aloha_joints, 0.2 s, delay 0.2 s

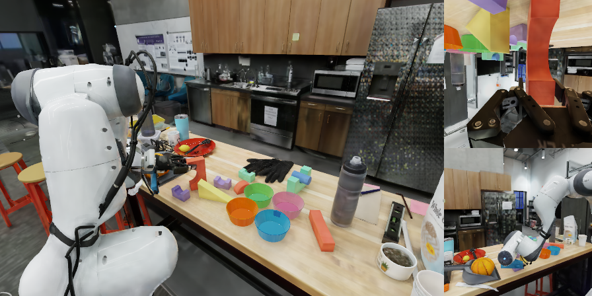R joints 44 16 0 -128 -84 102 143, 538 199 128, 71 -66 -25, 68 73 0, 51. Camera -128 -323 611, 78 44 -44, 47 -88 -4
[0.771, 0.288, 0.009, -2.233, -1.466, 1.779, 2.502, 0.59]

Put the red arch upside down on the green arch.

[0.728, 0.228, 0.015, -2.242, -1.405, 1.888, 2.430, 0.92]
